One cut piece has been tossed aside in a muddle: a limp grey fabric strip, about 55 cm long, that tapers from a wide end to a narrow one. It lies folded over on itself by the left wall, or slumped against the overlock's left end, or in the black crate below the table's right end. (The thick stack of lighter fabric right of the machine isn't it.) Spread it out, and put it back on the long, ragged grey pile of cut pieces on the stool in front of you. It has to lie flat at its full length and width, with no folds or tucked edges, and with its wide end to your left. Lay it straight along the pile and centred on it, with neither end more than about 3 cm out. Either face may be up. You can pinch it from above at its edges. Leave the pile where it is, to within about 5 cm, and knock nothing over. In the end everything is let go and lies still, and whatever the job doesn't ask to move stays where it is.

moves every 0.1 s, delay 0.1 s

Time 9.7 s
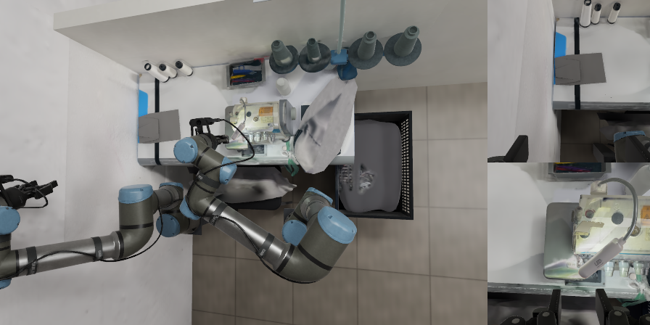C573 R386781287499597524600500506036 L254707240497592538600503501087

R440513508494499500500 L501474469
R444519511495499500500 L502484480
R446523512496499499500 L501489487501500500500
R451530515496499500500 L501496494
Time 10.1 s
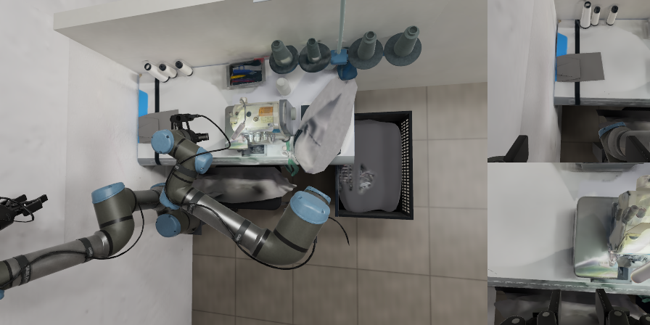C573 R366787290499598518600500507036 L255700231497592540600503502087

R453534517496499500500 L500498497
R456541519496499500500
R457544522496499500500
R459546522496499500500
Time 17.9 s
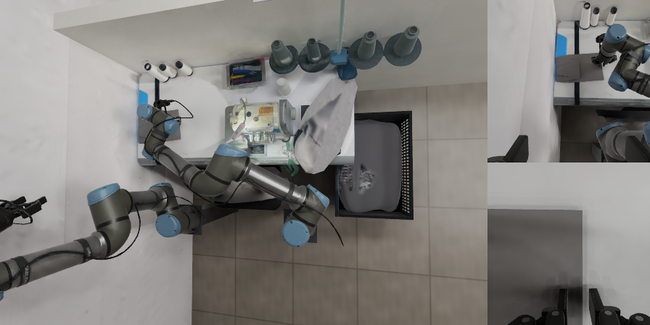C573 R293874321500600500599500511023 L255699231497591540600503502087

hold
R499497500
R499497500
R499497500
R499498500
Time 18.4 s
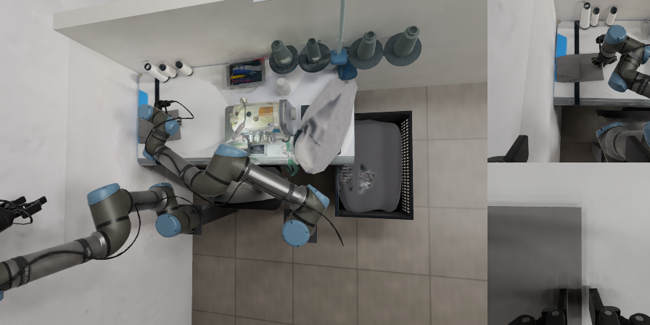C573 R293875321500600500599500511023 L255699231497591540600503502087

hold
R500499500500500500478
R500499500500500500478
R500499500500500500479
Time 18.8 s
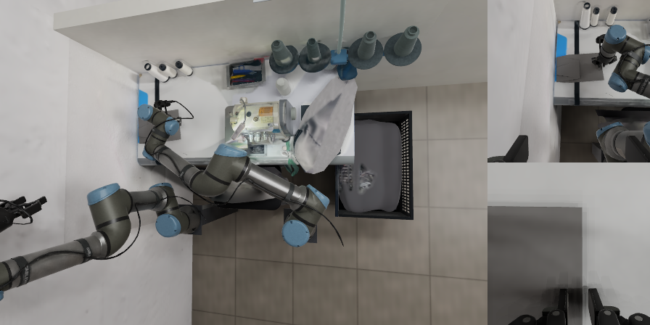C573 R293875321500600500599500511016 L255699231497591540600503502087

R500500500500500500492
R500500500500500500492
R500500500500500500492
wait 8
R500498500
R501495500
R502488499499500501492
R502482499499500502492
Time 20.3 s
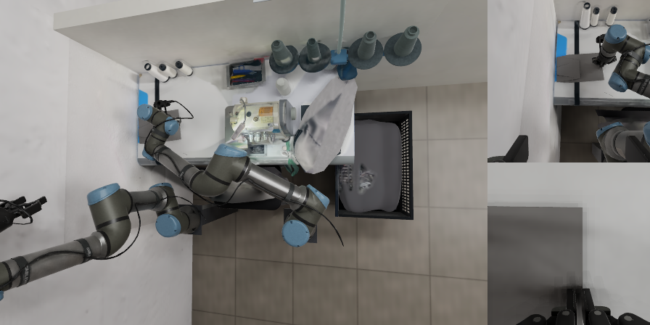C573 R293873321499600500599500511009 L255699231497591540600503502087

R504475499499500503492
R506471499500500504492
R507462498500500505492
R508455498500500506492
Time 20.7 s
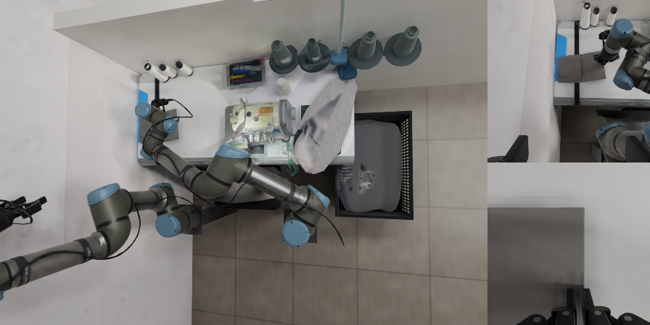C573 R294864320496600500599504511009 L255699231497591540600503502087

R509448497499500507492
R510445496499500507492
R510444495499501507492
R511443494500501507492
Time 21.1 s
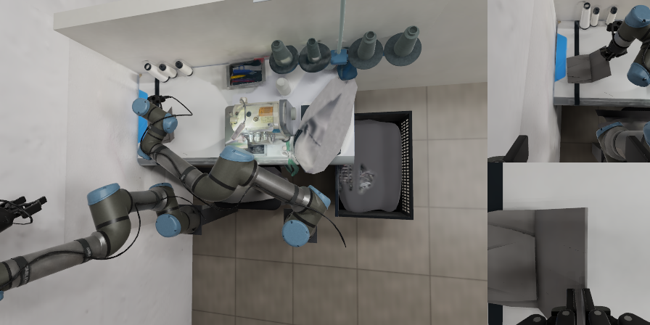C573 R297843318486599498598514510009 L255699231497591540600503502087

R512445493500501506492
R512445492500501506492
R512448492499501505492
R513449491499501505492
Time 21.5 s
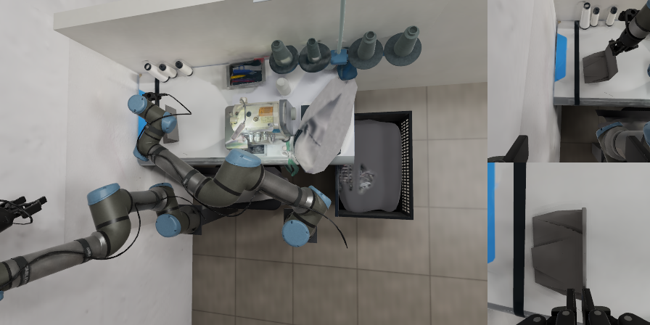C573 R301823316478598498597522509009 L255699231497591540600503502087

R514450490500501505492
R514450489500502505492
R516452487500502504492
R516452487499502504492
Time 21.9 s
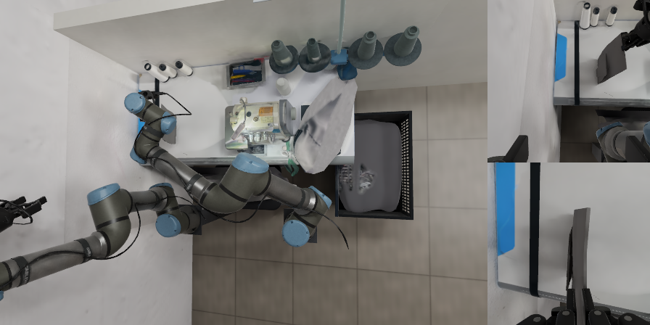C573 R306805312473596498596528507009 L255699231497591540600503502087

R516453486500501503492
R516455486499501503492
R516458486500501502492
R515460486499501503492
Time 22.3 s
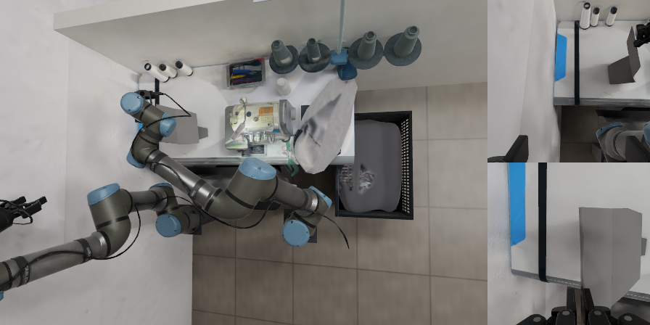C573 R312788307469595497595531506009 L255699231497591540600503502087

R513467488
R511472490500501502492
R509478493
R507482494
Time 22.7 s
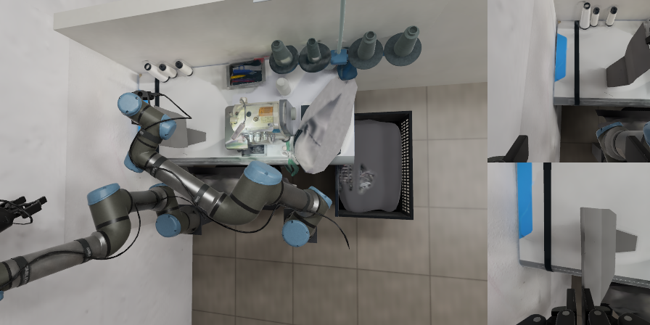C573 R316778303467594498594533505009 L255699231497591540600503502087

R504490495
R503492497499500501492
R502497499
hold
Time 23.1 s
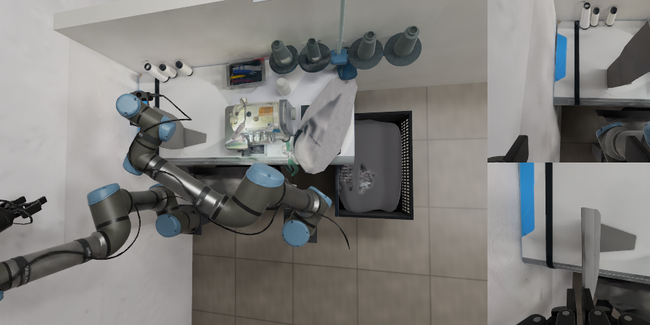C573 R317774302466594497594534504009 L255699231497591540600503502087

hold
hold
hold
hold
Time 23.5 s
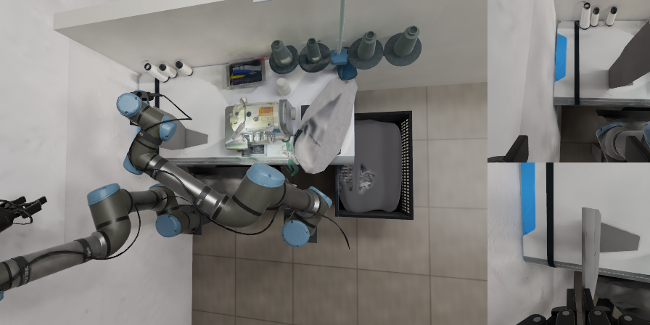C573 R317774302466594497594534504009 L255699231497591540600503502087

hold
hold
hold
hold
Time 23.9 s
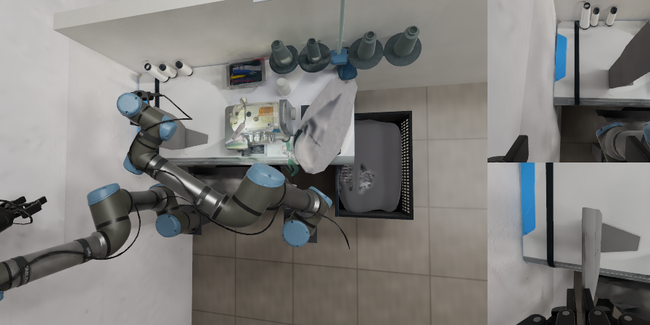C573 R318774302466594497594534504009 L255699231497591540600503502087

hold
R500500498
R500500496
R500499491
R500498487
R501498481500501500492
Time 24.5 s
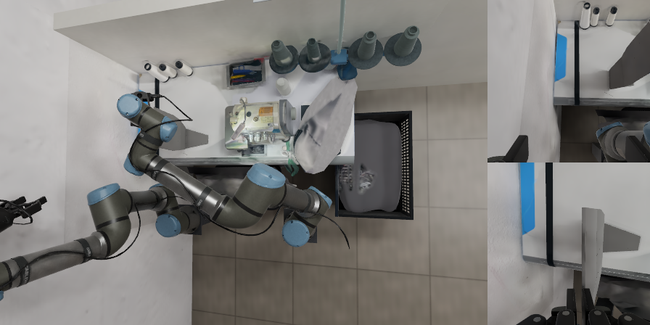C573 R318774299466594497594534504009 L255699231497591540600503502087

R502499478
R503499471
R503498467
R505498461
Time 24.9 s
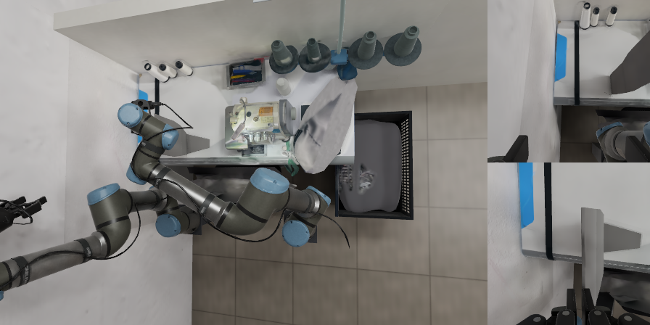C573 R319774290466594497594534503009 L255699231497591540600503502087

R506498458
R509499453500501500492
R509499450
R513500447
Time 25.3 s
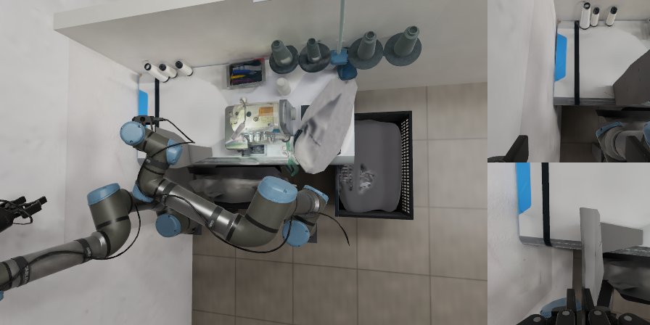C573 R322773277466594497594534503009 L255699231497591540600503502087

R516500446500501500492
R522501448
R525501451
R531502456499501500492
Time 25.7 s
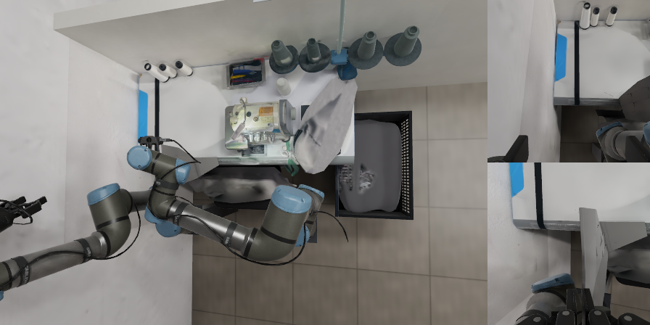C573 R329774258466594498594534502009 L255699231497591540600503502087

R534503458
R540503463
R544503466500501499492
R548502473
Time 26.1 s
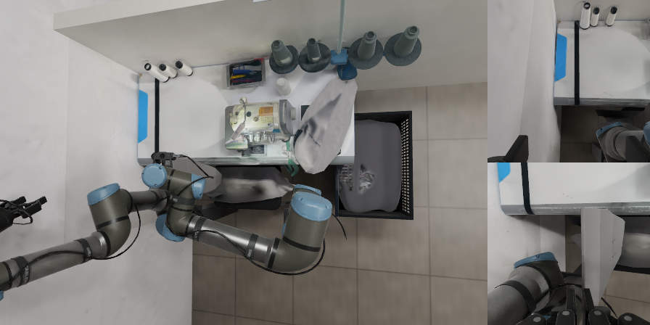C573 R343775244466594497594534500009 L255699231497591540600503502087

R551503476
R554502482500501498492
R557501485
R559499490500501496492
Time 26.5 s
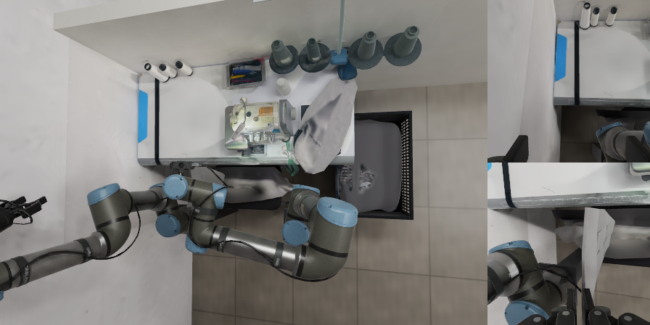C573 R364776236468595498595532499009 L255699231497591540600503502087

R562498492500500497492
R562495495500500496492
R563494496500500496492
R562491496499500495492
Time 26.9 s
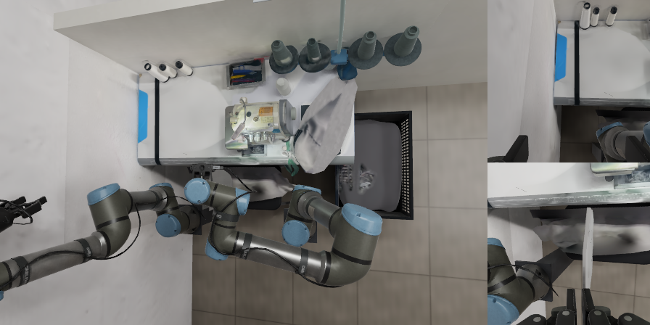C573 R384775235472596498596528499009 L255699231497591540600503502087

R562491496499500494492
R563489496499500494492
R564489497500500494492
R564489498500500494492
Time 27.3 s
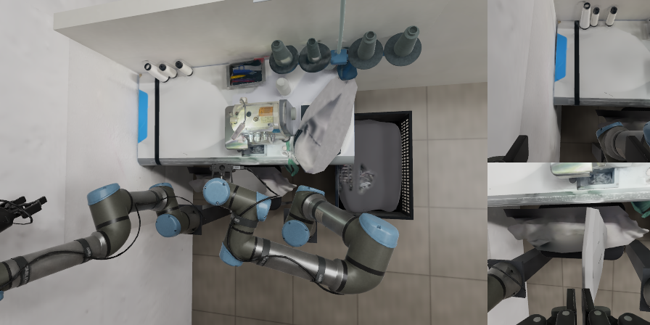C573 R406772234479598498598521499009 L255699231497591540600503502087

R563490498500500494492
R561491498500500495492
R561493498500500495492
R559498498500499495492
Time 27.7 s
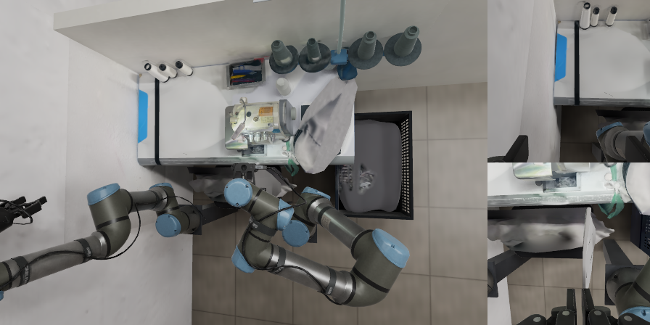C573 R429768235486599498599514499009 L255699231497591540600503502087

R557502498500499494492
R552506498500500495492
R549508498500500495492
R544510498500500496492
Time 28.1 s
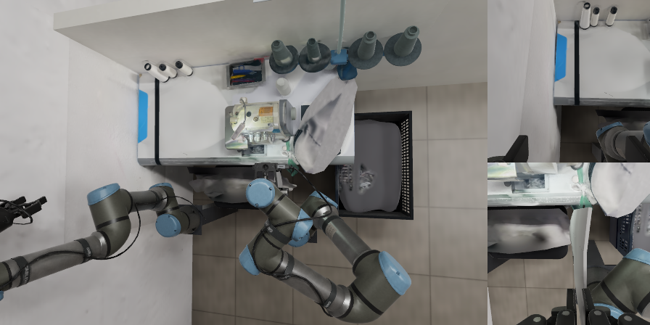C573 R451770235493600498600507499009 L255699231497591540600503502087

R540512498500500496492
R534512498500500497492
R531513498499500497492
R526512499
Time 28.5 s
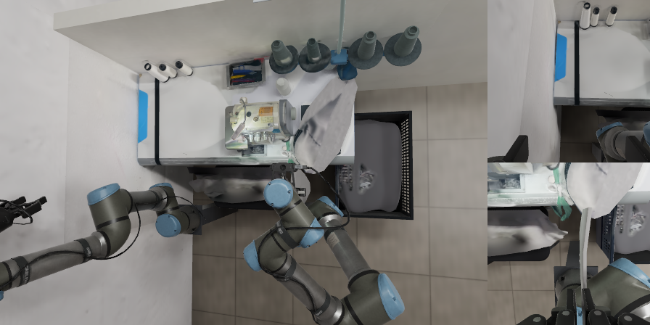C573 R464774235497600498600503500009 L255699231497591540600503502087

R521513499500500498492
R514512500
R510512499
R507508500500500499492
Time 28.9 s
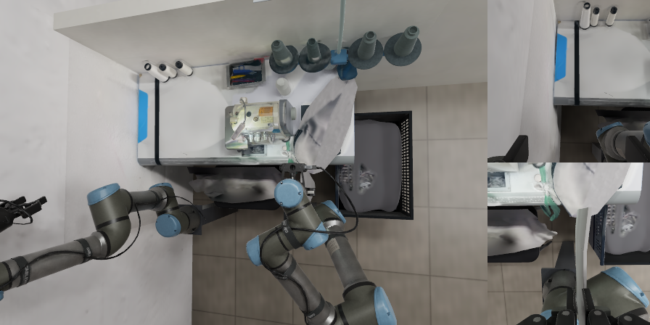C573 R470778235499600498600501500009 L255699231497591540600503502087

R504506500
R502503500
hold
hold
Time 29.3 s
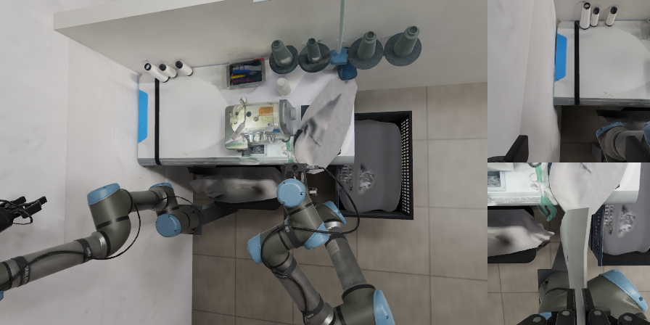C573 R472780234500600498600500500009 L255699231497591540600503502087

hold
hold
hold
hold
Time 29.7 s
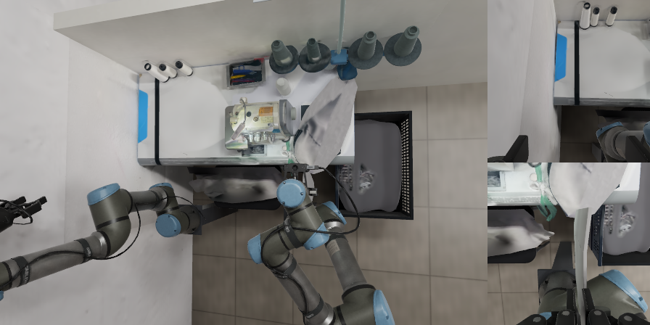C573 R472780234500600498600500500009 L255699231497591540600503502087

hold
hold
hold
hold
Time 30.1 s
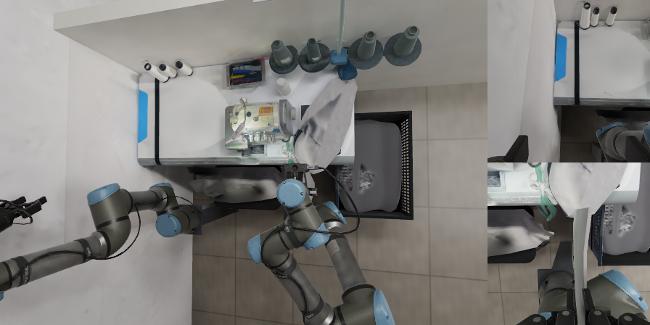C573 R472780234500600498600500500009 L255699231497591540600503502087

hold
hold
hold
hold
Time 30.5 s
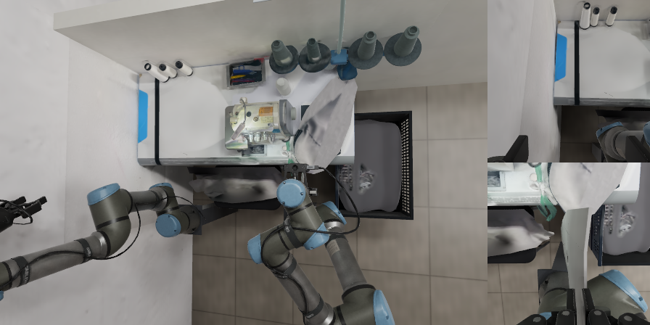C573 R472780234500600498600500500009 L255699231497591540600503502087

hold
hold
hold
hold
